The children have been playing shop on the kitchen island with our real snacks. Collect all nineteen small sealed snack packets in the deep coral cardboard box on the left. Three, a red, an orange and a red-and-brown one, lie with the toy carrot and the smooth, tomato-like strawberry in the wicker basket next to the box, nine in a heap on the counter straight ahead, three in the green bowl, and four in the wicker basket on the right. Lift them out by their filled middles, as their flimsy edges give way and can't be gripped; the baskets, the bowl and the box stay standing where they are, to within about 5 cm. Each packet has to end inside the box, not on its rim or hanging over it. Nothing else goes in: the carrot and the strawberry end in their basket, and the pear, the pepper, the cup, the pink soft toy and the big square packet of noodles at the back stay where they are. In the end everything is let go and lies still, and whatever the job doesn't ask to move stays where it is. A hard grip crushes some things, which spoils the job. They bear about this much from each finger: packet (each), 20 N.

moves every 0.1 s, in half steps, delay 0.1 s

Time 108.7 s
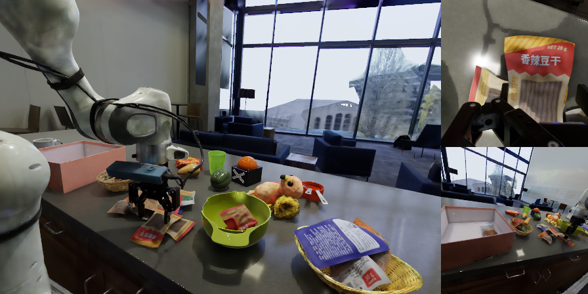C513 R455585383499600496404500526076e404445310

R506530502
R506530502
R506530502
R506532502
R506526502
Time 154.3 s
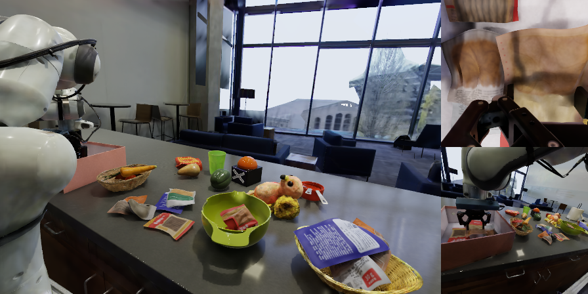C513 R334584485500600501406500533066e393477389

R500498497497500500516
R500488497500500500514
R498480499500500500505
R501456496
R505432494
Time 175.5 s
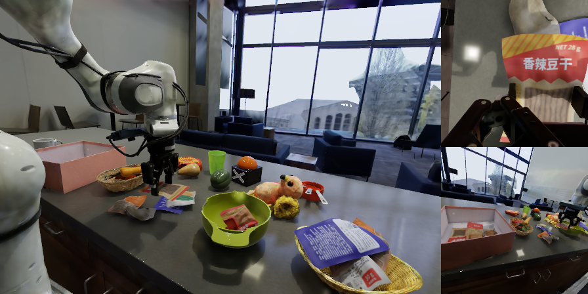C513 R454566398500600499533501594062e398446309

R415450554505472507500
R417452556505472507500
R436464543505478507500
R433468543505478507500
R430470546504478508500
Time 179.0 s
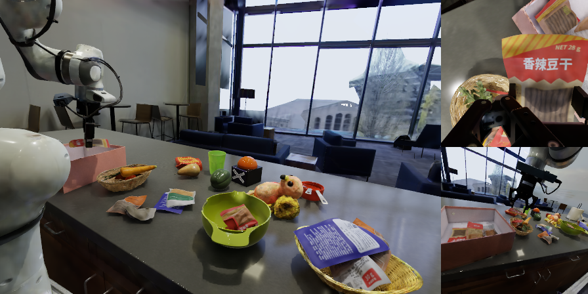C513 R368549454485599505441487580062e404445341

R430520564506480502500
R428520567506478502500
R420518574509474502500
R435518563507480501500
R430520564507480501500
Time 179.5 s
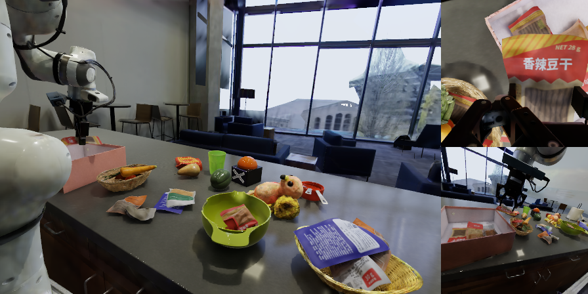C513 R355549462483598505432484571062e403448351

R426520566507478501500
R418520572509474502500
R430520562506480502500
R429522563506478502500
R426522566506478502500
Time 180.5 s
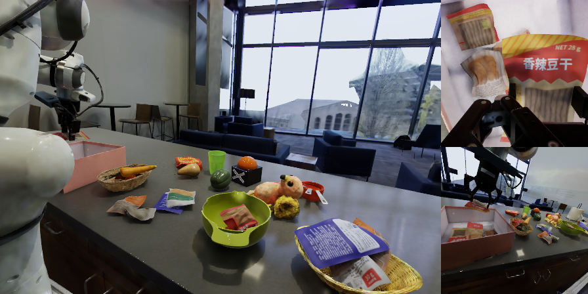C513 R332549479479597508416478550062e399458370

R432540556506480500500
R439562548506480500500
R447580542506478500500
R447596542506474500500
R455584538506480500500
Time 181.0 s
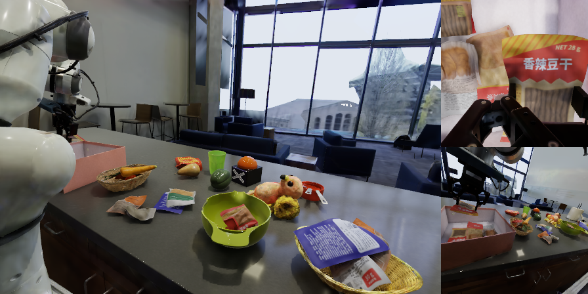C513 R323556486477597507410476537062e396465379

R463592532506488500500
R470594527506494500500
R476596522506496500500
R479592519
R484572516
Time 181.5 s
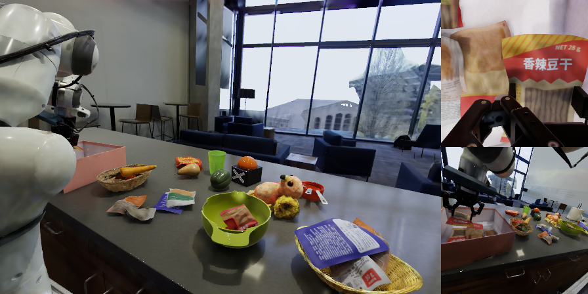C513 R319569488476597506409475533062e394472386

R487564515
R488556514505498497500
R488554514505498497500
R488552514505498497500
R488550514507498498500
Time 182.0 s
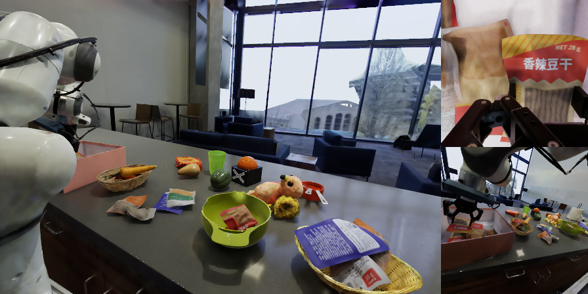C513 R318575489476597506409475533062e393475388

R488548514507498498500
R490548512505498497500
R489548509
R489544509505498497500
R488538511505498497500
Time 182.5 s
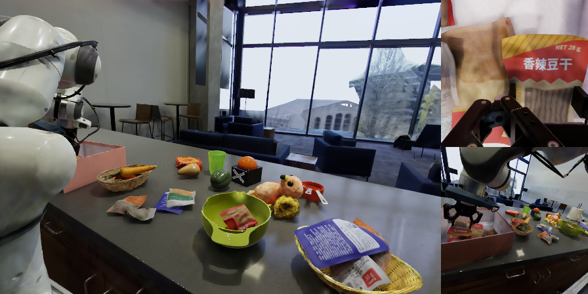C513 R318579489476597506409475533062e393477389

R491534511507500498500
R491530511507500498500
R492528509505498497500
R492530506
R492530506
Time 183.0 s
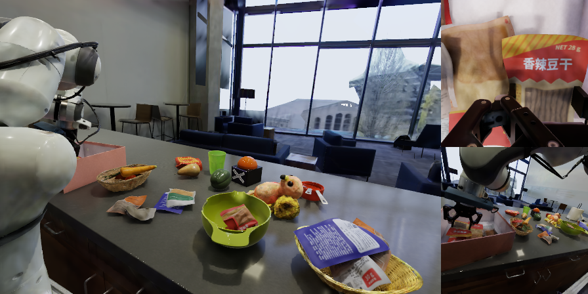C513 R318580490476597506409475533062e392478390

R492526506
R493518505
R496508505
R499500504
R503494503
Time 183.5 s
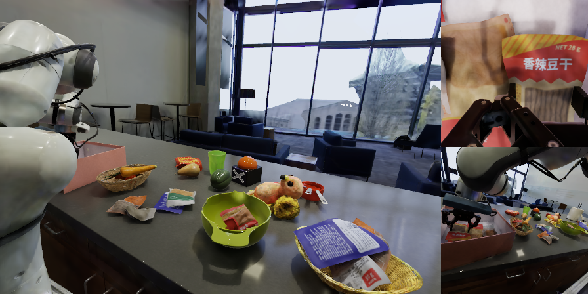C513 R316584490477597508408476531062e391479390

R503494500
R503498497
R501500496
R502500494
R502500494
R502500494
R502500494
R502500494
R502500494
R502500494
R502500494
R501500496
R501500496
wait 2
R501496498500502500516
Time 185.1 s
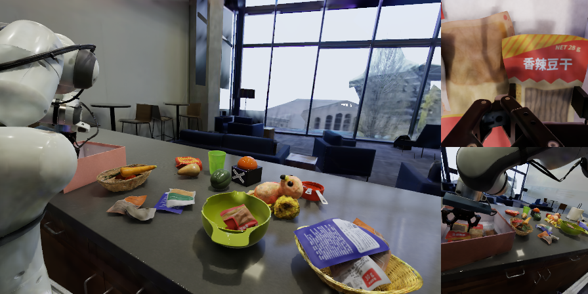C513 R317584491477597508408476531062e391479390

R501496498500502500516
R504486498500502500514
R505478497500500500505
R508452496
R511430493
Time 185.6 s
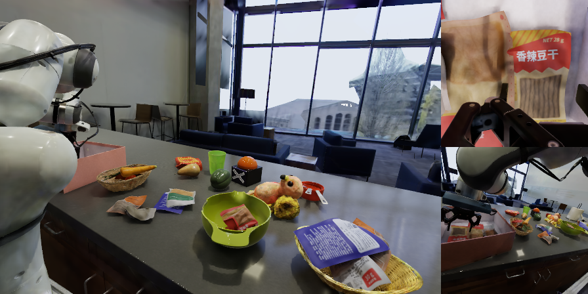C513 R317582491477597508408476531077e391478389

R517396489499500502507
R523370485499500502507
R551368470499498502506
R576376456498494499500
R592416447498490499500
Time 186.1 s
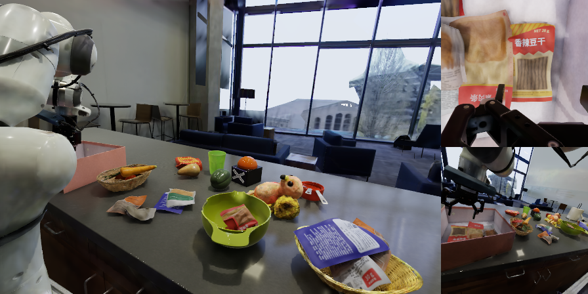C513 R323561490479597509408477532084e395469383

R597454443498488499500
R594482441497488500500
R568496450497490500500
R564500455499490502500
R566498456500488503500
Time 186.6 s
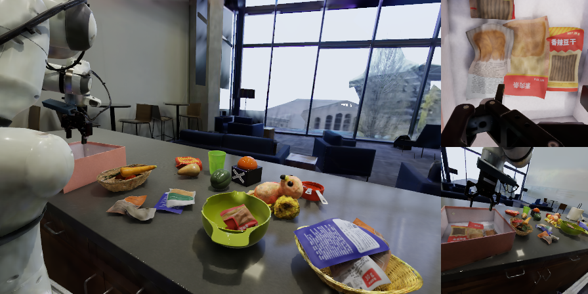C513 R341555482483598507406481528084e401459372

R574496455500488503500
R561494465503490503500
R562492466505490504500
R564492465505490504500
R571494463505490504500
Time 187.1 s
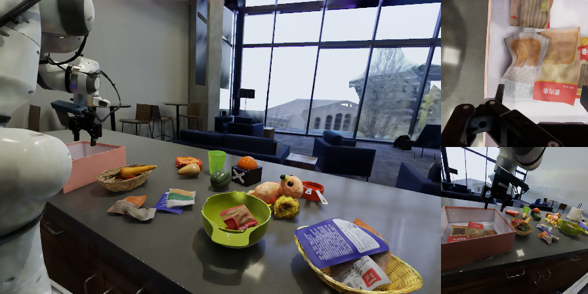C513 R354556475484599504404484524084e404454365

R558494471506490502500
R563492472506490502500
R566492472507490504500
R575492469507490504500
R561492478507492504500
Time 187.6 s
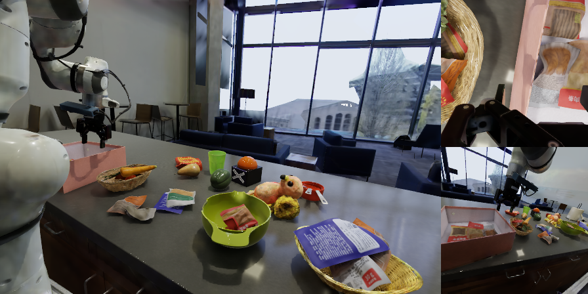C513 R368556468486599502403486520084e406450358

R563492477507492504500
R565492476507490504500
R573492472507488504500
R559490479507490504500
R562490479507490501500
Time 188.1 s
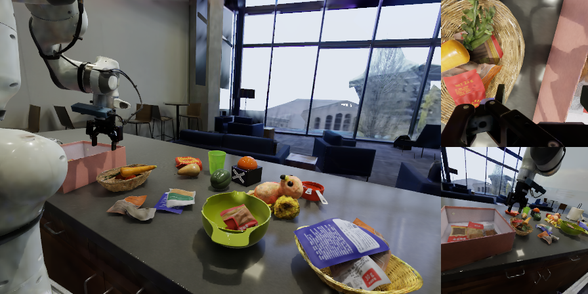C513 R383557462487599501402487517084e407448351

R565490476507490501500
R573490472506490502500
R559490479506490502500
R563490477506490502500
R565490476506490502500
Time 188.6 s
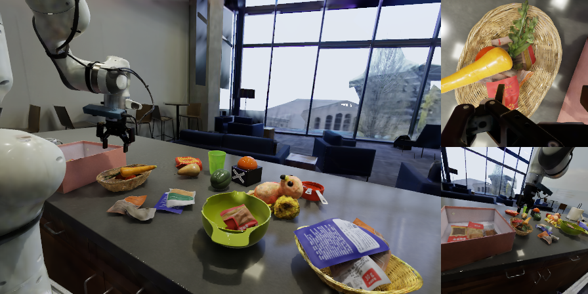C513 R397557456490599501401490513084e408446345

R571490471506488502500
R558488478505490504500
R561488478505490504500
R563488475505488504500
R573488472506488502500
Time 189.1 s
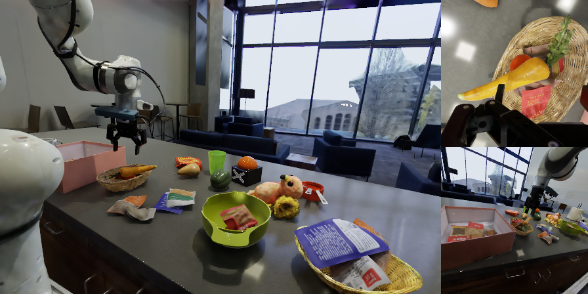C513 R410557450491600501401491510084e408445340

R558488478506490502500
R561488478504490501500
R565488476504488501500
R576490472503486500500
R564490480503488500500
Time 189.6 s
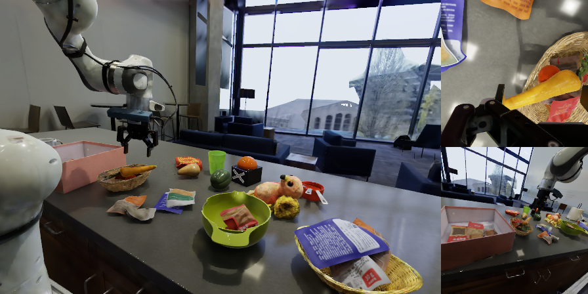C513 R423557444492600500401492506084e409444336

R569490480504488498500
R573490478504486498500
R586490473504486495500
R572488479504488495500
R575490479504488495500
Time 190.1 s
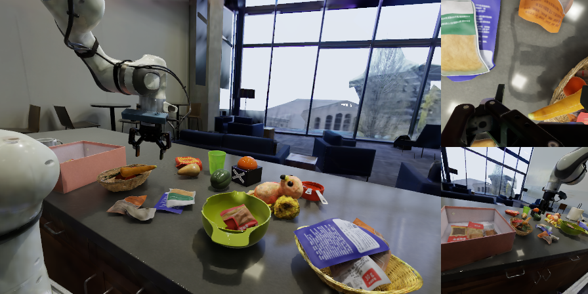C513 R437558438492600500400492503084e410444333

R576492478504486495500
R586494473502486494500
R572494479501486496500
R571506481501486496500
R572518482503486497500
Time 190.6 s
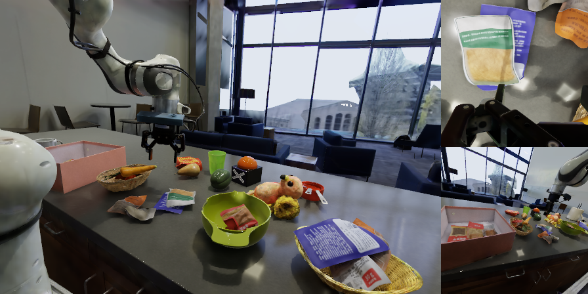C513 R450558432494600499400494499084e411444332

R575528482504486495500
R569528490504488495500
R557536501505488494500
R544540510505490494500
R537540515504490495500
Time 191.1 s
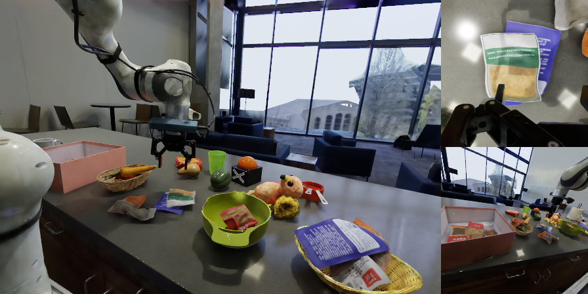C513 R459564426495600498400495496084e413444333

R533538517504490495500
R533530517504490495500
R531524519507492495500
R530520517507492495500
R527518517507492495500
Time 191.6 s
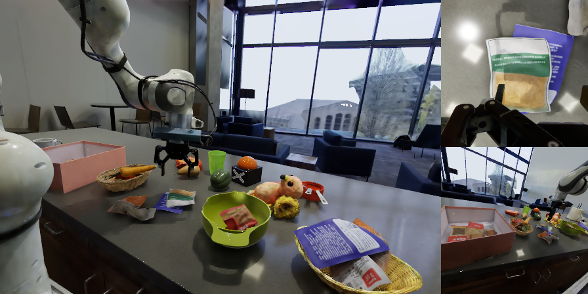C513 R462570425495600497400495494084e415444336

R527518517505492497500
R527518517505492497500
R526512519505492497500
R523508519507494495500
R522502521507494495500
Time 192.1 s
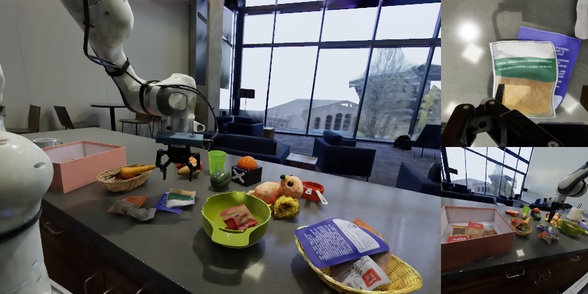C513 R463573424495600497400495494084e416445338

R519500521507494495500
R519500521505494497500
R519500521505494497500
R517500517504494495500
R513500513
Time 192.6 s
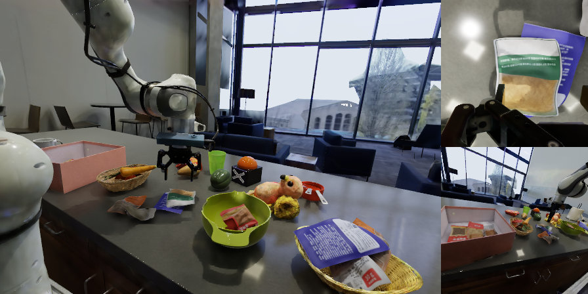C513 R464573426496600499400496492084e416445338

R509500511
R504498508
R503498505
R502498504
hold
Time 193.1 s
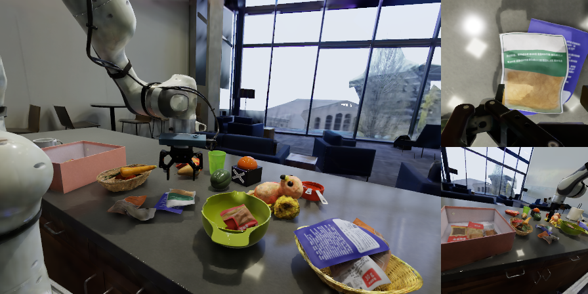C513 R466573427498600500400498490084e417445339

hold
hold
hold
R497498497
R497498497
R497498497
R497498497
R497498497
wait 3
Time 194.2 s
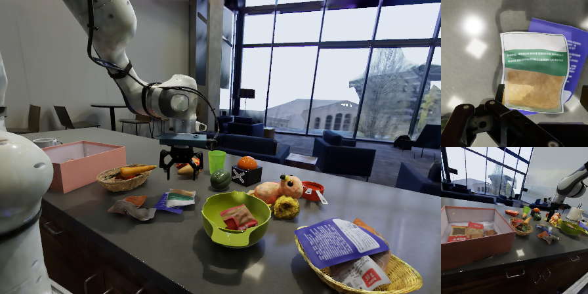C513 R466573427497600500400497490084e417445339

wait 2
R500504500500500503500
R502510501
R503516503
R506522502500498506500
R506520502
R506522505500498506500
R504524508502500507500
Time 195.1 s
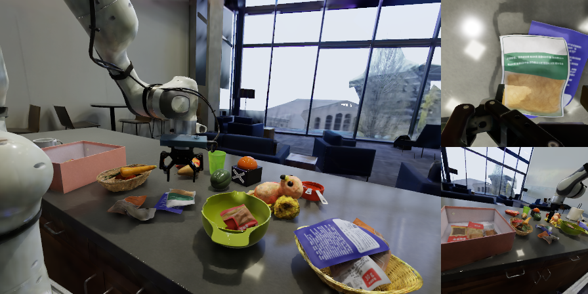C513 R466574426497600498401496490084e418445340

R502526510502500507500
R502528510504500508500
R502530510504500508500
R503530513504500508500
R504530514505500507500
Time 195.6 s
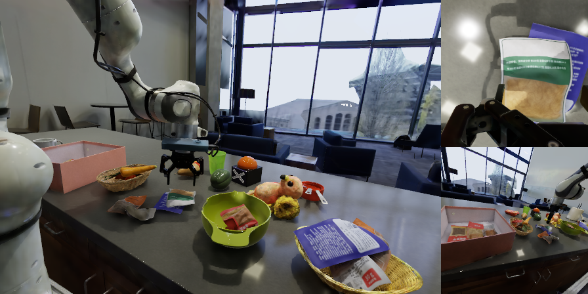C513 R466578426494600496401494489084e419446343

R504530514506500508500
R504524514508500506500
R505524512506500505500
R505526512506500505500
R503528513507500504500
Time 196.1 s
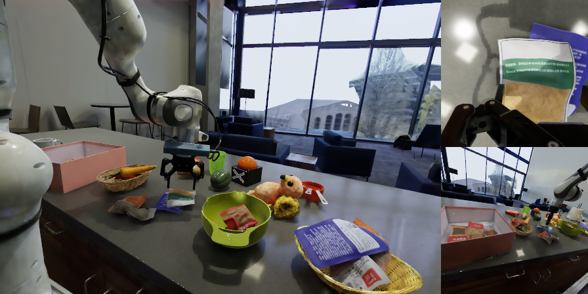C513 R465581426492600496401492488084e421447345

R503530513507502504500
R503532513506502502500
R501532511506502502500
R501532511506502502500
R499528510507502504500
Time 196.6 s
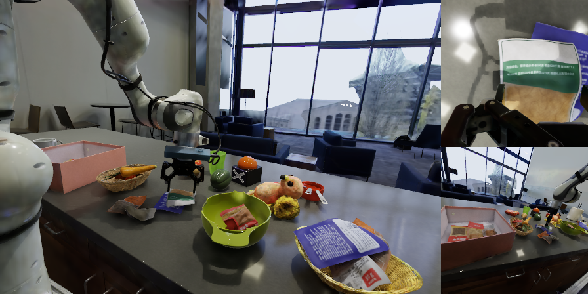C513 R466584426492600496401491488084e422448348

R498528512507502504500
R498528512507502504500
R498528509506502502500
R498526509506502502500
R498520509506500502500
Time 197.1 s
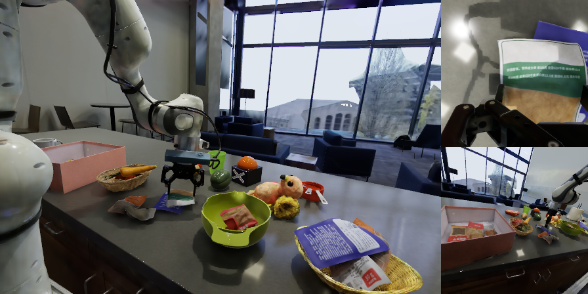C513 R466588426491600496401491488084e423448350

R498516509506500502500
R499512510507502501500
R498510512507502501500
R498510512507502501500
R498510506
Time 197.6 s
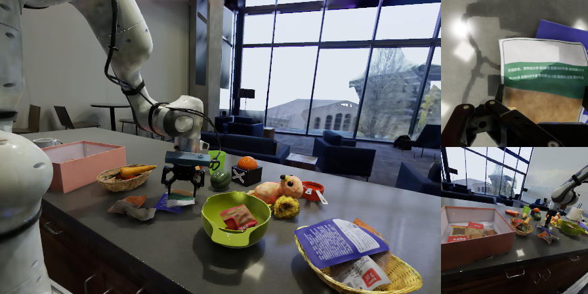C513 R466588427491600497401491488084e423449351

R496508502
R496506499
R497502497
R497498497
R497498497
